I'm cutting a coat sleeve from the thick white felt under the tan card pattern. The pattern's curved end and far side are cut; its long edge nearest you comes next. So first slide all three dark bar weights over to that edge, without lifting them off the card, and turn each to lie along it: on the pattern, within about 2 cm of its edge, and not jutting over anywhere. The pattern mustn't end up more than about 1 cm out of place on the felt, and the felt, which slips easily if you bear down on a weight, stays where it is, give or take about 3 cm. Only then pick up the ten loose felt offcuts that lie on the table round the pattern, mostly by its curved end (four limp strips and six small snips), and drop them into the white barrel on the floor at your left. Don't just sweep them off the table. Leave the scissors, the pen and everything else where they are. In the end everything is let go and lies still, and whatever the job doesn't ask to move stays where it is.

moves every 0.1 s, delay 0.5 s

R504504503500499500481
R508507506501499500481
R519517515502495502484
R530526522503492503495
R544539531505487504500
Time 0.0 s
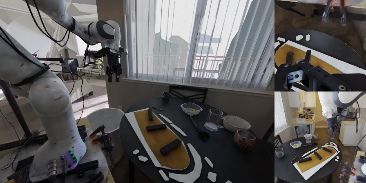C523 R461558410500594467435525572088e392464339

R555548538505484505500
R562553544506482506500
R565556548506481507500
R566557550506481507500
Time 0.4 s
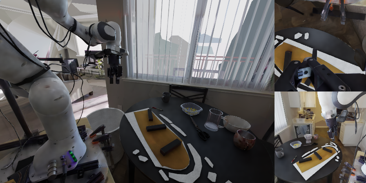C523 R463560413500595469434524571069e395464341

R566558551506480506500
R566559551506480505500
R565560551507480505500
R564562550507479504500
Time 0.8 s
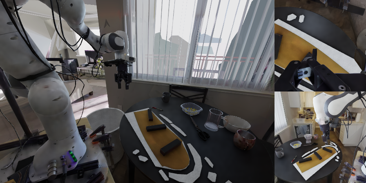C523 R477574422502597476423517561069e408462351

R564564549507479503500
R563566548507479502500
R561569547507479502500
R559572545508479502500
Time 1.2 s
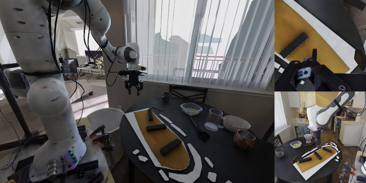C523 R494591436501599483412509546069e429465365

R556575543508480501500
R549572536506484500500
R541568531505487500500
R531556524503492499500
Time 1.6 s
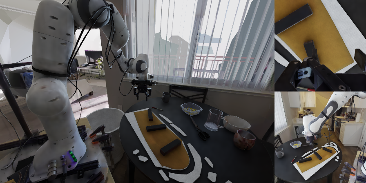C523 R510609448500600491404503528069e449476377

R524545519502495499500
R518532513501497498500
R515523510500497498500
R512512507500498497500
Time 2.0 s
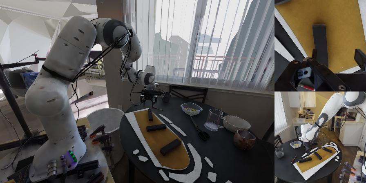C523 R523630458499600498401499510069e465492385

R511506506500498497500
R509502505500498497500
R509500503500498497500
R508500503500498497500
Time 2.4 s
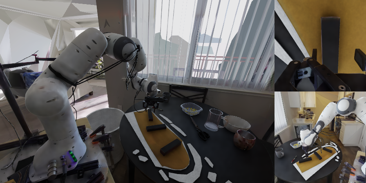C523 R527644462497600500400497507069e472504389

R508501502500498498500
R506501502
R504501501
R502501501
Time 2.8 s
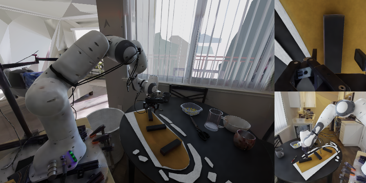C523 R528646463498600500400498506069e473507390

hold
hold
hold
hold
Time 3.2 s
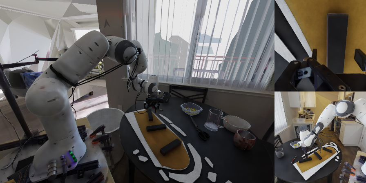C523 R530646463499600500400499505069e473507391

hold
R499502500
R499505501
R497511503
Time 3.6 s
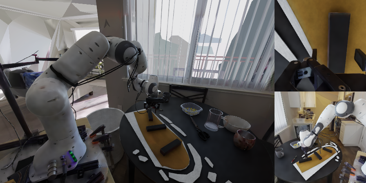C523 R530647463500600500400500504069e473508391

R496516505500499500500
R496520507
R496522508
R497519507
R499515506500500499500
R501508504
R502503503
R502500502
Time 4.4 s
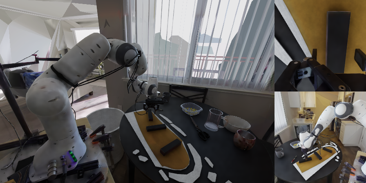C523 R529651464499600500400499503069e474510392

hold
hold
hold
hold
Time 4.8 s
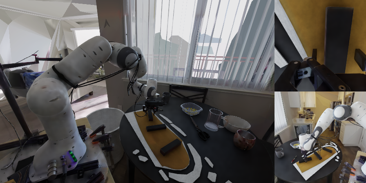C523 R528655466499600500400499502069e474514394

hold
R499499500500501500460
R499498500500500500460
R500498499500500500460
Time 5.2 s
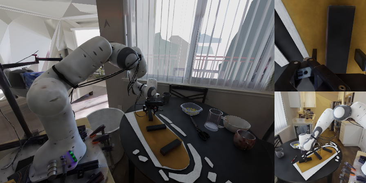C523 R528655466500600500400500502069e474514394

R500498499500500500460
R500498499500500500460
R500498499500500500463
R500498499500500500463
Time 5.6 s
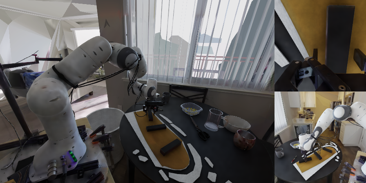C523 R528655466500600500400500502061e474514394

R500498499500500500463
R500498499
R500498499
R500498499
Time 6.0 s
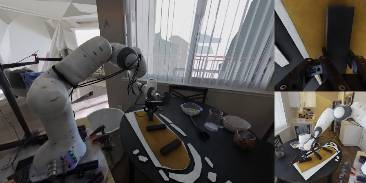C523 R528655466500600500400500502037e474514394

R500498499
R500498499
R500498499
R500498499
R500498499
R500498499
R500498499
R500498499
R500498499
R500498499
R500498499
R500498499
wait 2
R499497499
R498496499
R495496498500499500490
R493496498
R489496497500497500490
R485497497500496500490
R481497497500495501490
R478497497500494501490
R476497497500494501490
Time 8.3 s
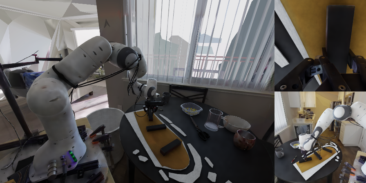C523 R528655466500600500400500502037e474514394

R475497498500493501490
R474497499500493501490
R473497499500492501490
R473497500500492501490
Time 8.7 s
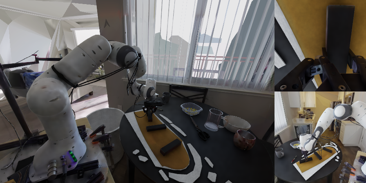C523 R526655464501600500400501500037e474512394

R472498500500492501490
R473498500501492502490
R472498500501492502490
R473498500501493501490
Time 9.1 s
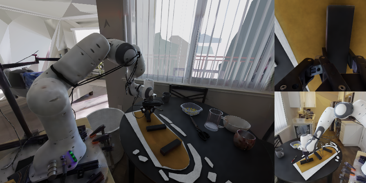C523 R522655463501600499400501495037e473509393

R473498500500493501490
R472498500500493501490
R472498500500492501490
R472498500500492501490
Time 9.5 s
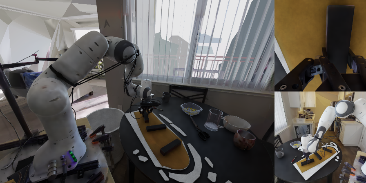C523 R517655461501600499401501490037e472507393

R472498500500492501490
R475498501501493502490
R477499501501494502490
R481500502501495501490
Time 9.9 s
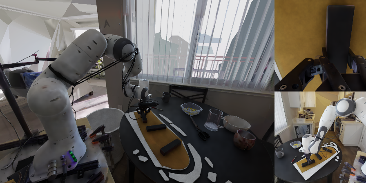C523 R512655460501600499401501485037e470505393

R484500503500496501490
R487500504500496501490
R489500505500497501490
R490500505500497501490
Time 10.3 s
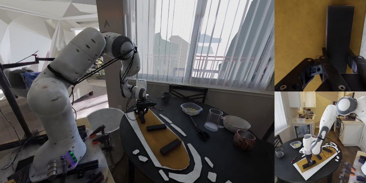C523 R506655458501600499402501480037e469503392

R490500505500497501490
R490500505500497501490
R491500505
R492500505
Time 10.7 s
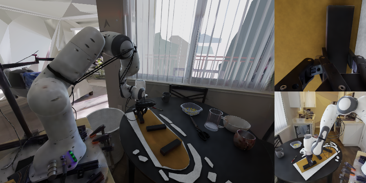C523 R504655458501600500402501478037e469502392

R495500505
R498500504
R500500503
R502500502
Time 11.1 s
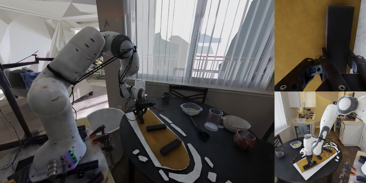C523 R503655458501600499403501476037e468502392

R502500501
R502500501
R502500501501501500532
R502500501501501500532
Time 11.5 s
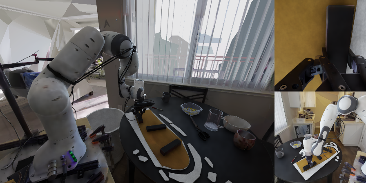C523 R501655459500600499403500475037e468502393

R503500501501501500532
R503501500500501500525
R504504497500500500515
R503505496499500500505
R502506496
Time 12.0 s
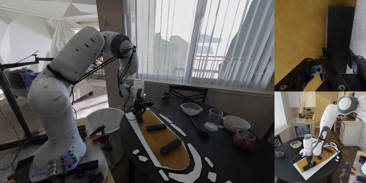C523 R501655459500600499403500475041e468501393

R501506497
R500506498
R500505498
R501504499
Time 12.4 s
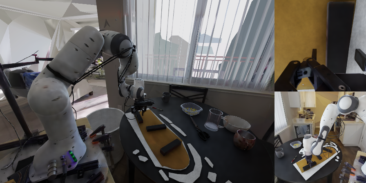C523 R502653460500600500403500476070e467501393

R502502500
R502501501
R503494501
R502488502
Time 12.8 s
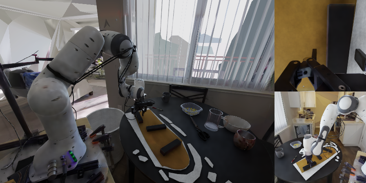C523 R502654459500600500403500476070e468501393

R503472499500504500500
R504456495500508500500
R510452485499520500500
R513453474499532501500
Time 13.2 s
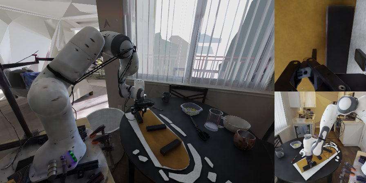C523 R501655459500600500403500476070e468501393

R515464464499539501500
R517475457499543502500
R519484454499545502500
R520489455499545501500
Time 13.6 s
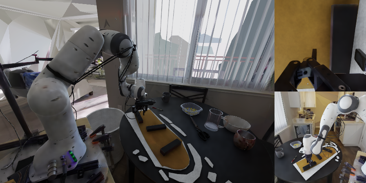C523 R505650460501600501402501479070e467499391

R520491458499545501500
R520492461500545501500
R520492463501546500500
R521492463501546500500
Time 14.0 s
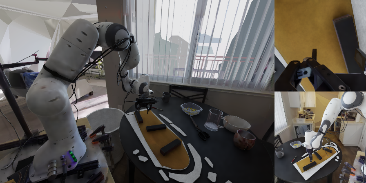C523 R513642452501600501401501515070e465493387

R522495463501546500500
R522497464501546500500
R520503468501543499500
R518509473501540499500
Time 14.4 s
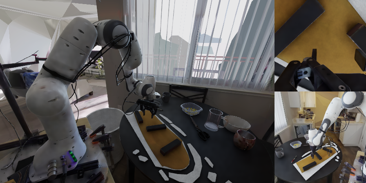C523 R522642440500600499417501556070e466492384

R512514483502530499500
R506519491502522500500
R502516499502513500500
R501510502501508500500
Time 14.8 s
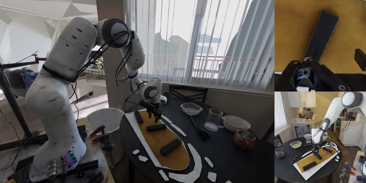C523 R530642428499600498449501586070e467492383

R501505504501506499500
R501501504501505499500
R501500503501504499500
R500500503501504499500
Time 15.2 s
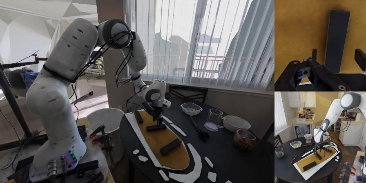C523 R534645422499600499474501597070e469493382

R500501502501503500500
hold
hold
hold
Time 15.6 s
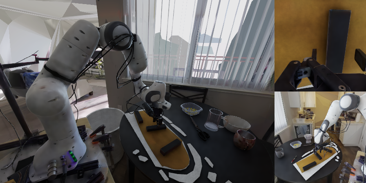C523 R534647422499600499477501597070e469495383

hold
hold
hold
hold
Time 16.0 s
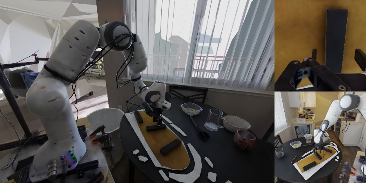C523 R534647422500600500480500598070e469495383

R500502500
R501504501
R501509501
R502514502
R502518503
R503520503
R503517503
R503513503
R503507503
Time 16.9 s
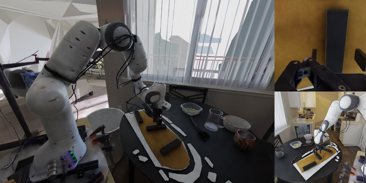C523 R534648422500600500481500598070e470496384

R502503503
R501501503
R501500502
hold
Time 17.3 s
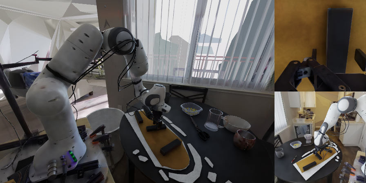C523 R535653422500600500480500598070e472499385

hold
hold
hold
R499499501500500500460
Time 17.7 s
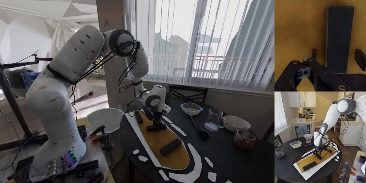C523 R535655423500600500480500598070e473501385

R499498501500500500460
R499498501500500500460
R499498500500500500460
R499498500500500500460
R499498499500500500462
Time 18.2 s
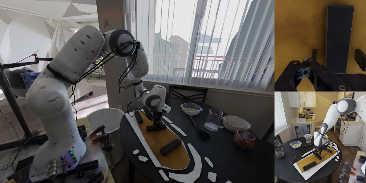C523 R535655423500600500480500598068e473501385

R499498500500500500462
R499498499500500500462
R499498499
R499498499
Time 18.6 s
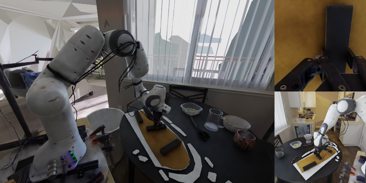C523 R535655423500600500480500598038e473501386

R499498500
R499498499
R499498499
R499498499
R499498499
R499498499
R499498499
R499498499
R499498499
R499498499
R499498499
R499498499
R499498499
R499498499
R499497499500502500490
R498496499
R497496499500506500490
R496496499500509500490
R495496499500513500490
R494496499500516499490
R493496499500520499490
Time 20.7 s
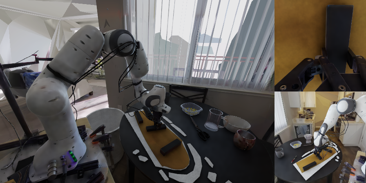C523 R535655423500600500481500598038e473501386

R491497498500522499490
R490497498500523499490
R491497497500523499490
R491497497500524499490
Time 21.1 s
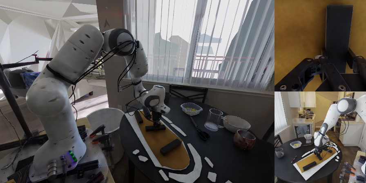C523 R533655422499600500490500600038e472500386

R490498497500524499490
R490498498499524499490
R490498498499524499490
R490498498499524499490
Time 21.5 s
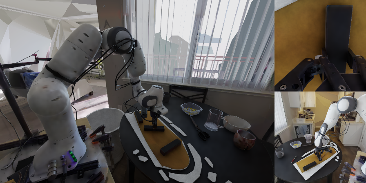C523 R530654421499600500512500599038e470499387

R490498499500524499490
R490498498500524499490
R490498498500524500490
R490498498500524500490
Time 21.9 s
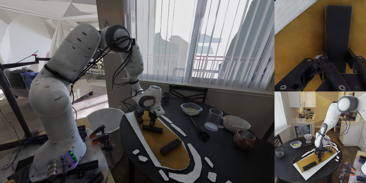C523 R527654420499600500535500593038e467497389

R491498499500524499490
R491498499500524499490
R491498500500524499490
R491498500500524499490
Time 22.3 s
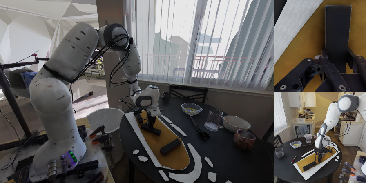C523 R523654418499600500557501582038e465496391

R491498500500523499490
R491498500500523499490
R491498500500524499490
R493499500500521499490
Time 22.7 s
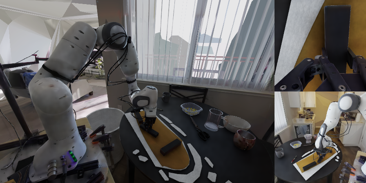C523 R519654417499600500576501565038e462495392

R495499501500518499490
R498500502500513499490
R500500503500510499490
R502500503500506499490
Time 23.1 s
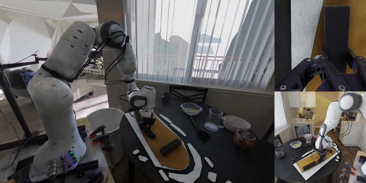C523 R516654415499600500589501545038e460494394

R503500504500504499490
R504500504
R504500504
R505500504
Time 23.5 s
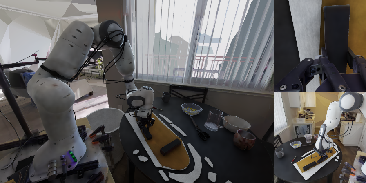C523 R513654414499600500596501529038e458493395

R505500504
R505500504
R505500504
R506500504
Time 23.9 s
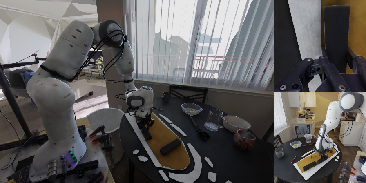C523 R512654414499600499597501526038e458493395

R506500503
R506500503
R505500502
R503501501
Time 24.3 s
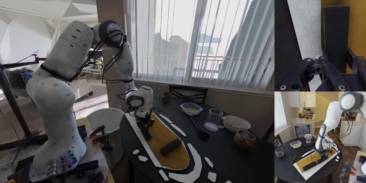C523 R512654414499600499597501525038e457493396

hold
hold
hold
R500501499500499500532
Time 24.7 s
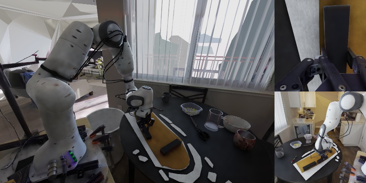C523 R513654415500600500597500525038e457494396

R500501499500499500532
R500501499500499500532
R497502498500499501524
R494503496500499501515
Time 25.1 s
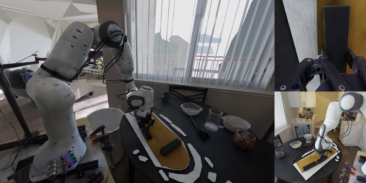C523 R514654415500600500597500525038e457494396

R493503496500499501505
R493503496
R494503497
R495502499
